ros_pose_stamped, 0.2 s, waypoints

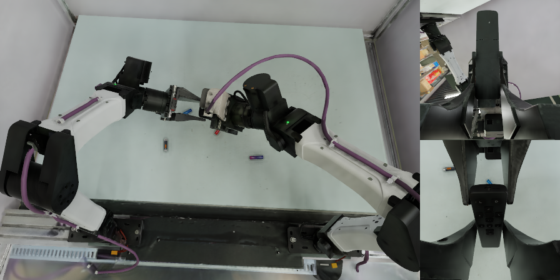R 302 9 169, 33 76 -56, 93 -15 34, 38. L 299 54 194, -1 -94 -35, 93 -14 35, 38. Camera -27 21 821, 36 1 -93, 5 -100 1
right_pose: {position: {x: 0.3016, y: 0.0093, z: 0.1690}, orientation: {x: -0.619, y: -0.628, z: -0.440, w: 0.168}}
right_gripper: {position: 0.0382}
left_pose: {position: {x: 0.2992, y: 0.0541, z: 0.1938}, orientation: {x: 0.683, y: 0.454, z: -0.324, w: 0.472}}
left_gripper: {position: 0.0380}

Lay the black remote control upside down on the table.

right_pose: {position: {x: 0.3017, y: 0.0094, z: 0.1692}, orientation: {x: -0.621, y: -0.627, z: -0.438, w: 0.171}}
right_gripper: {position: 0.0640}
left_pose: {position: {x: 0.2990, y: 0.0541, z: 0.1937}, orientation: {x: 0.684, y: 0.452, z: -0.322, w: 0.474}}
left_gripper: {position: 0.0000}
